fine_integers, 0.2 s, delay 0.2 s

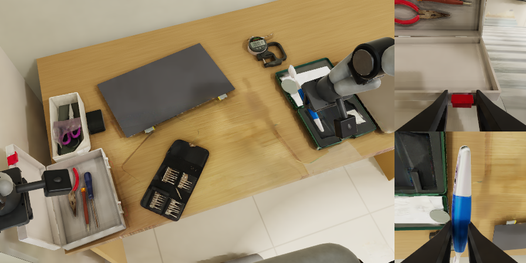R 405 -305 127, 27 9 -96, -14 99 5, 16. L 274 353 194, -1 11 -99, -99 -12 -1, 30. Camera 27 74 851, 45 -12 -88, -25 -97 0
40525,-30493,12714,-1951,28549,1052,1611,27433,35294,19365,-22918,20354,1156,2955

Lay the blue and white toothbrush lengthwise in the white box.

39412,-22785,18899,-1646,27991,1620,0,27434,35289,19361,-22932,20352,1169,2442
